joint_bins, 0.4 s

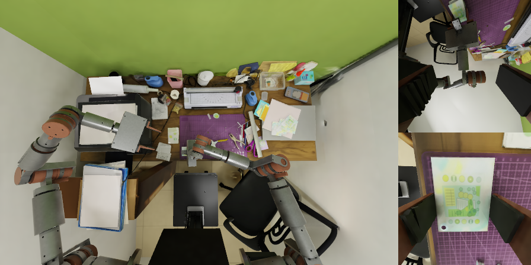R joints -17 92 21 -60 68 87 -21, 420 26 35, 2 19 -98, 100 2 2, 61. L joints -165 -54 149 -81 -120 76 -124, 486 160 316, -27 -77 -57, 94 -33 0, 72. Camera 462 -37 897, 9 0 -100, 0 -100 0

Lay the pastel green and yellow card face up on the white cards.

128 128 128 129 128 127 128 202 128 128 128 128 128 128 128 255
